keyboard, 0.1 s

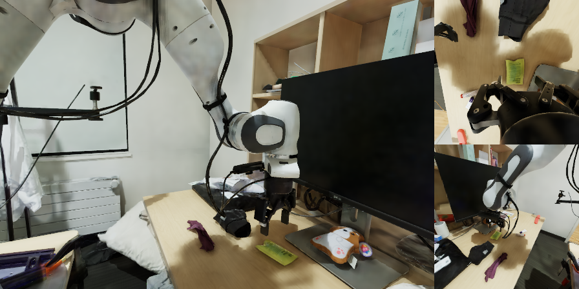R 167 314 542, 0 100 0, 78 0 63, 87. Camera 387, 0 15 99, 100 -2 0

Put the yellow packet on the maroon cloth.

> a1 f1 w1
